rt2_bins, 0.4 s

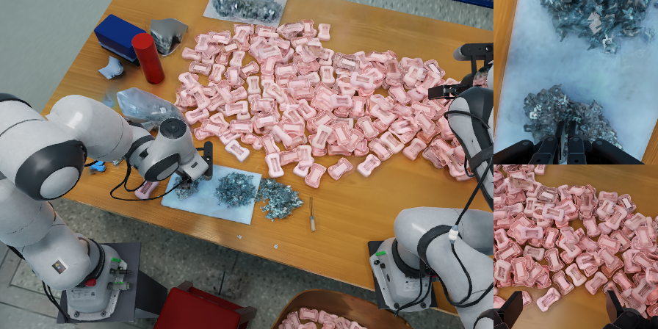R 348 -530 407, 47 1 -88, 1 -100 0, 90. L 287 198 30, 0 1 -100, -100 -2 0, 8. Camera -227 12 1225, 43 -1 -90, -3 -100 0

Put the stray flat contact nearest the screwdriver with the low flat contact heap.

0 128 128 128 128 128 128 0 128 128 128 128 128 128 255
